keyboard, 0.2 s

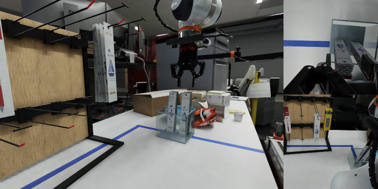R 185 48 598, -9 98 -17, -84 1 54, 53. Camera 267, 0 13 99, 100 2 0

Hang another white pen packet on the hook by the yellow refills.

> f5 w2 e1
